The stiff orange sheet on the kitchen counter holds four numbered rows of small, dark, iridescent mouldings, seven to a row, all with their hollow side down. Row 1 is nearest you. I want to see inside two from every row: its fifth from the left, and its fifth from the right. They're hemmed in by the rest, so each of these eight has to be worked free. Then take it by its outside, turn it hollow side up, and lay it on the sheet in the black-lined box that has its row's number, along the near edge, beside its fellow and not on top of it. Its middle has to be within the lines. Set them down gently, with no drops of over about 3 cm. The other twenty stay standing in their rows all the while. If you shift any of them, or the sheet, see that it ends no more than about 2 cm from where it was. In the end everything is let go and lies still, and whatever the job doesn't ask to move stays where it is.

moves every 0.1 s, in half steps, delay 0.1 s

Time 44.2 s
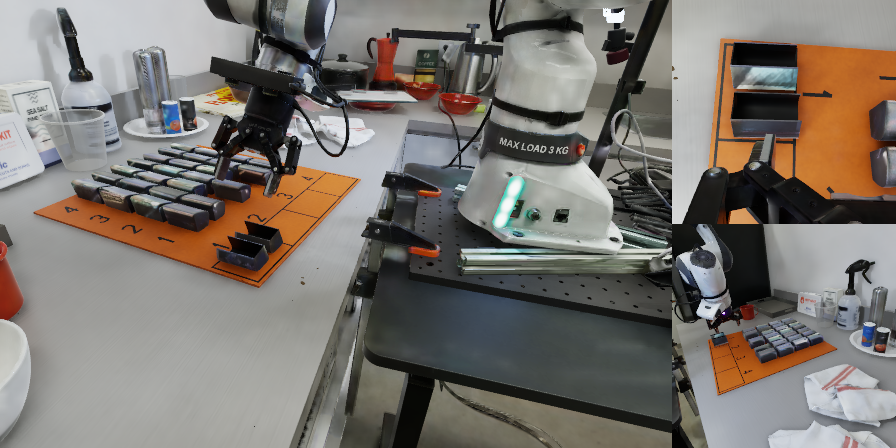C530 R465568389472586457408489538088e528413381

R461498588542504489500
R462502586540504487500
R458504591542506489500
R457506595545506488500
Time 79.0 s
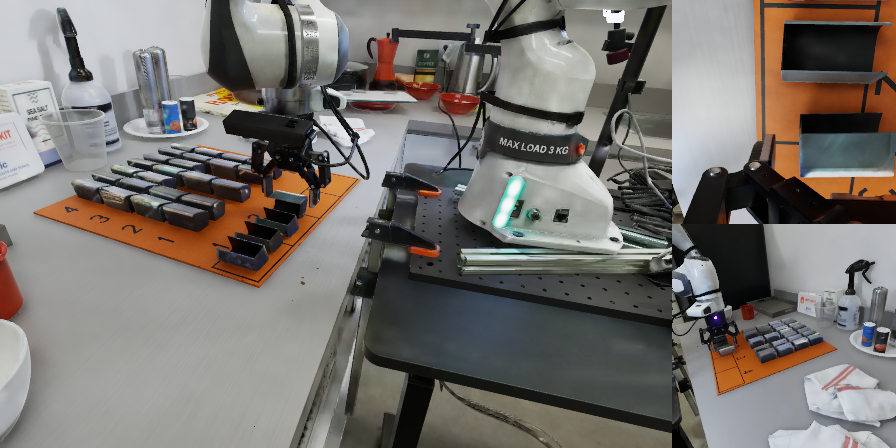C530 R484581404501600500408500538088e521422356

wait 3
R496498505499494502500
R492498512499490502500
R492498512499490502482
R492500512499492502482
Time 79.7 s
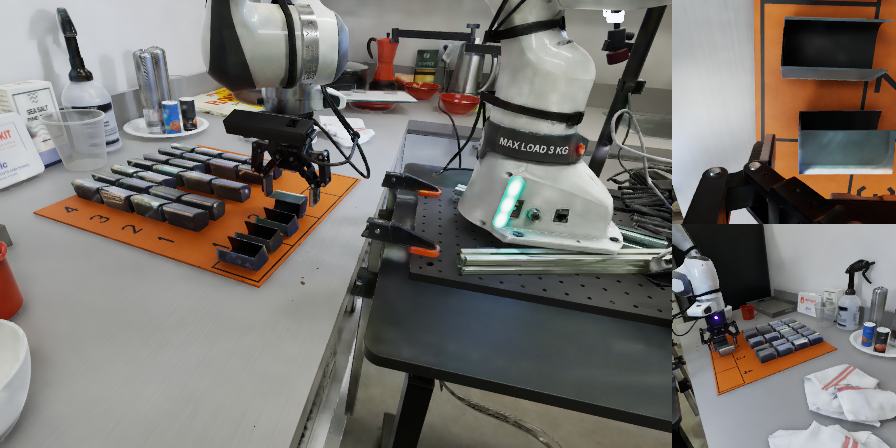C530 R484581405501600501407501537086e520422357

R492500509499494502467
R493498505499496502476
R492494503497496503485
R493490502496496502488
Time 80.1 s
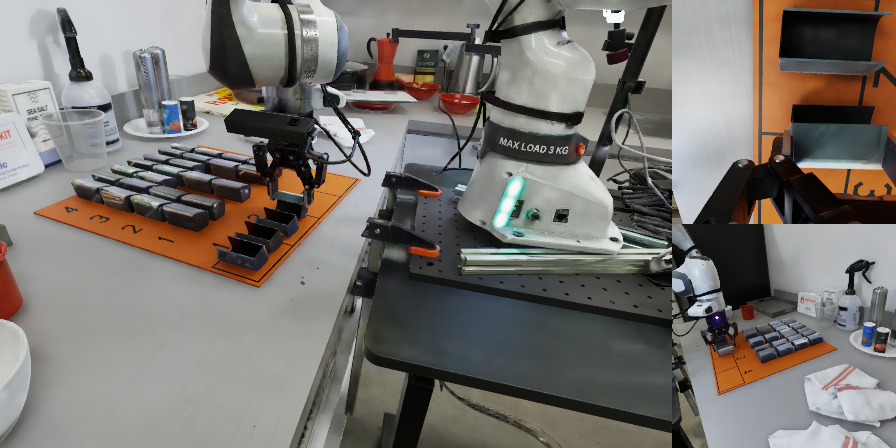C530 R484581406501600501407500536064e520422357

R494486500482498508488
R493482496468498512488
R494484492453500517490
R489484491445502524490
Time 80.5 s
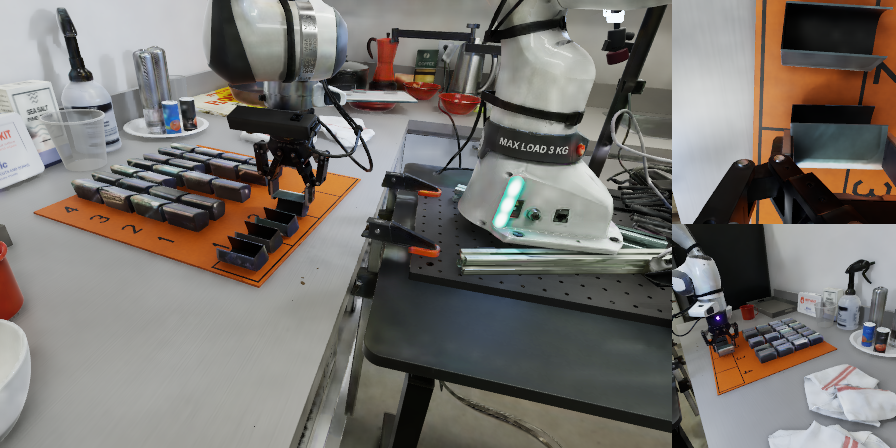C530 R484581407500600495406502534064e520421361

R485484490441504528490
R481484489443504530490
R479486484443504530490
R479490482444504528490
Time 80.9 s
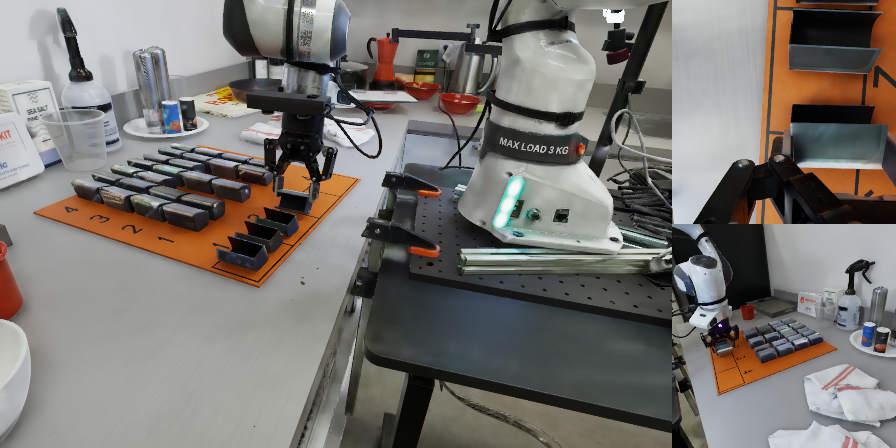C530 R485579406491594468406503535064e519419374

R480494480447504528490
R480502483448504526490
R485510484449504525490
R485516484449504525490
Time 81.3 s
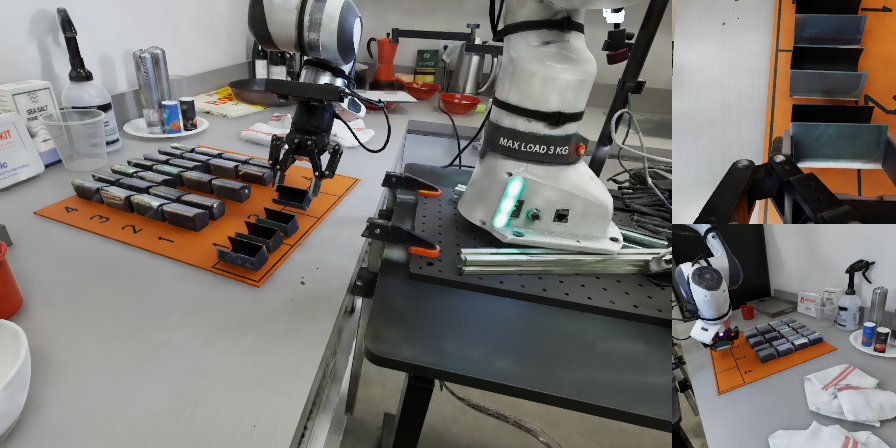C530 R485576404479579443407501536064e517421385

R486524483449504522490
R485528484449502522490
R486534485453502520490
R488536487459502520490
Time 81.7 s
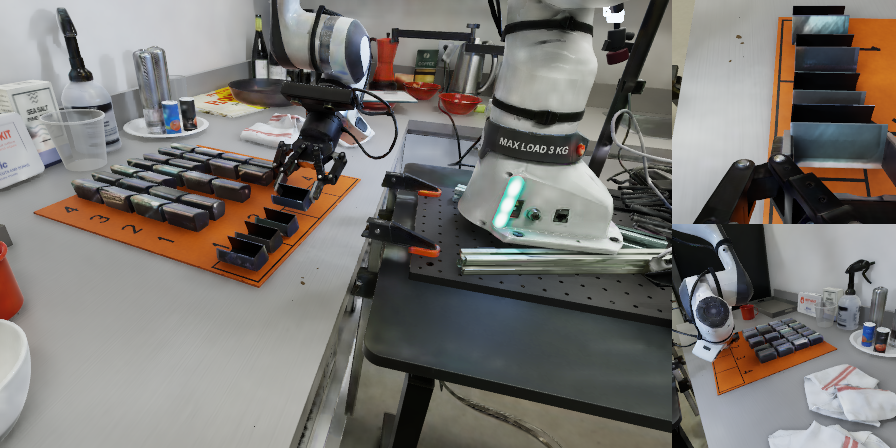C530 R485576402470560425407501538064e510430396

R488534490473500513490
R487528491482500508490
R484520491490498505490
R479514490496498505490
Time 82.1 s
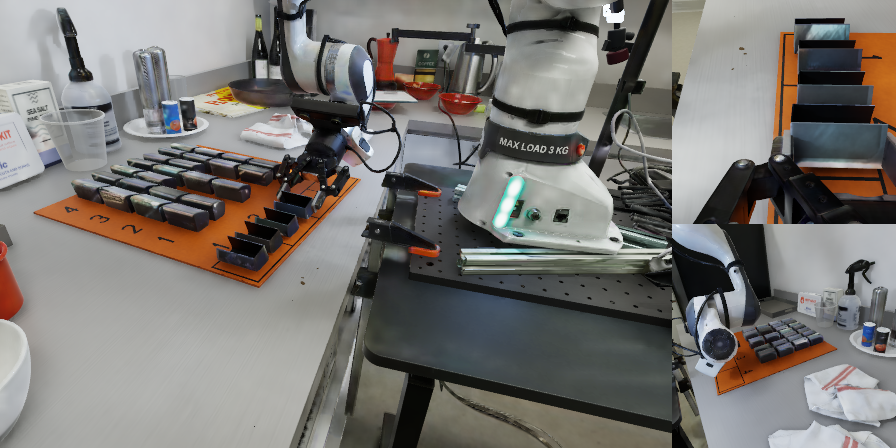C530 R486580401467548418408501538064e505439404

R481510491
R482510493
R487510494496502505524
R487510494497502503524
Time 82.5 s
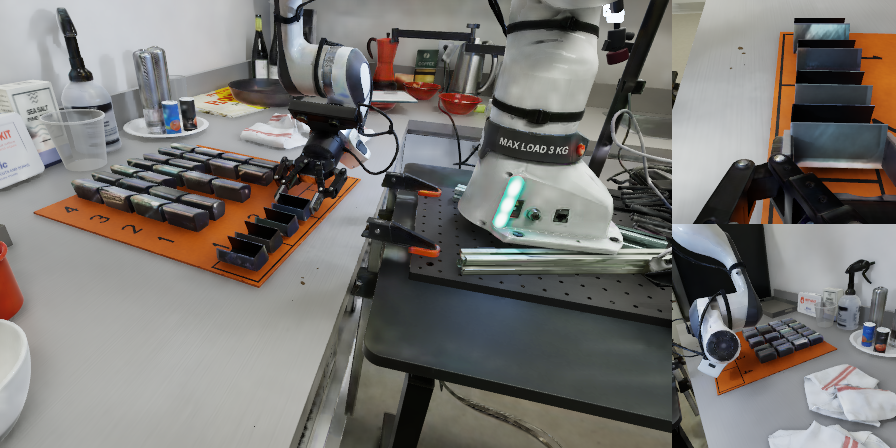C530 R485581401468547418407501537064e504441404

R487510494497502503524
R487510494496502505515
R487510494496502505506
R488510495
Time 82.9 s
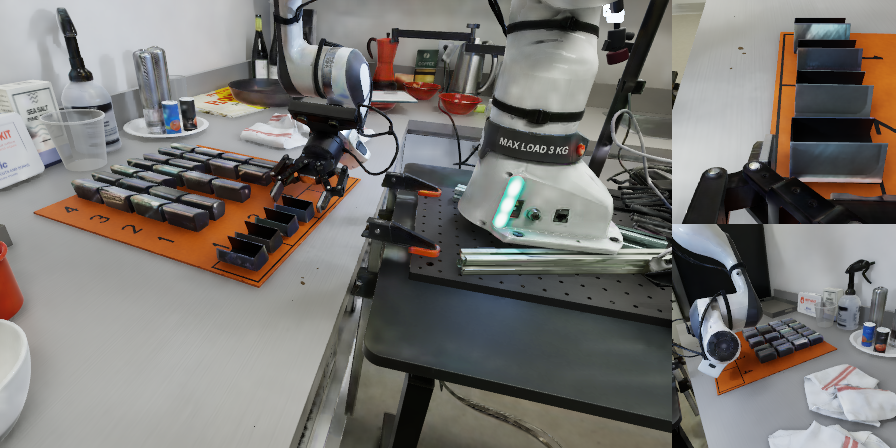C530 R485581400468547418407501537088e504441404

R491508498
R496504502
hold
R499496502
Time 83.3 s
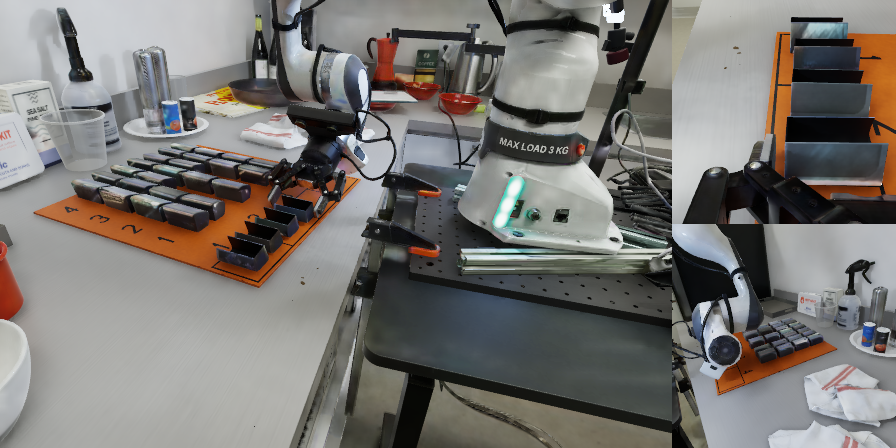C530 R484583400467545417407500537087e503443405

R499496502
R498496499
R498496499
R498496499
R498496499
R498496499
R498496499
R498476499513500498500
R500456500522500496500
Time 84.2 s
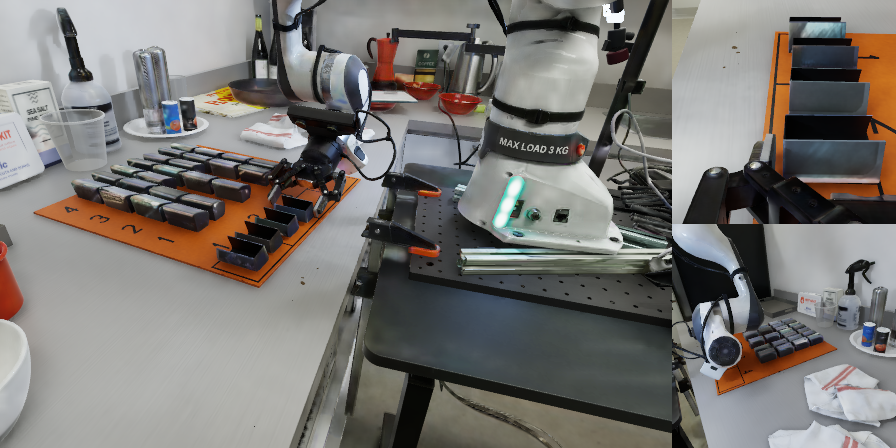C530 R483582400466545417407500538087e503442404

R503430500538500490500
R505406497549502487500
R493408499556504485500
R486416501556506485500
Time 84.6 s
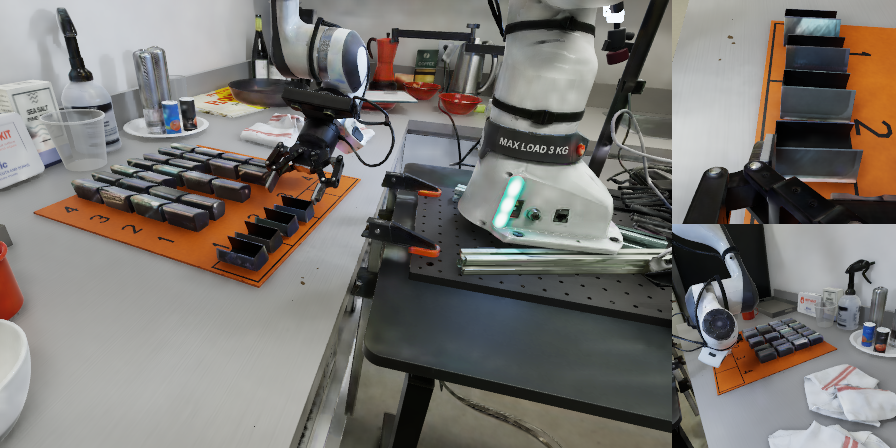C530 R482576403468560426407496536087e509431397

R470440513550506485500
R458464530546506487500
R459482538537506487500
R453496552537506487500
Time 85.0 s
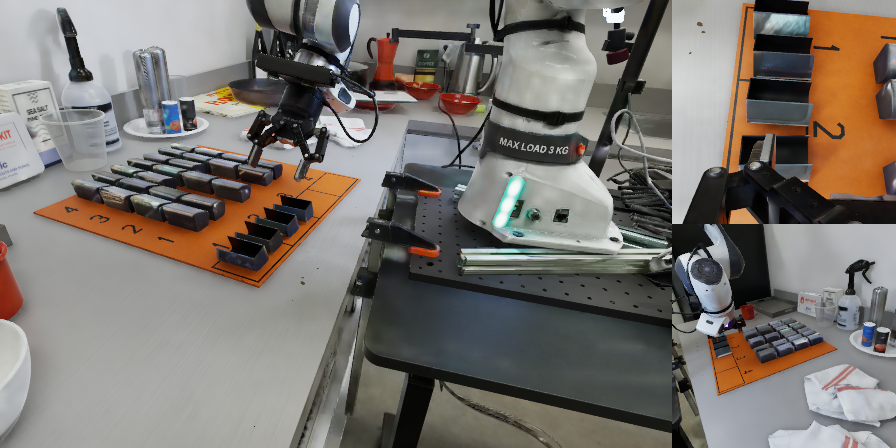C530 R474568405470578445408490537087e523416386

R448502560539506486500
R438504565539504486500
R432504566540504484500
R427508569542504486500
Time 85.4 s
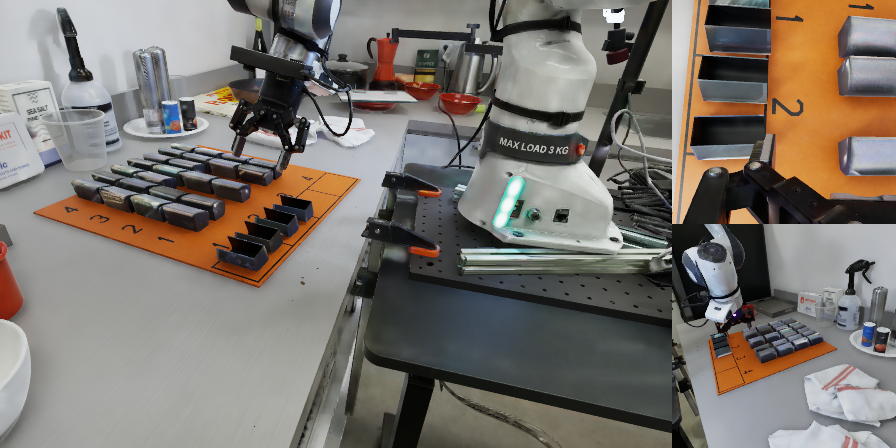C530 R465567412471587460409487538087e524415382

R430512569543504484500
R427516572543504484500
R426518573544506483500
R427516575543506484500
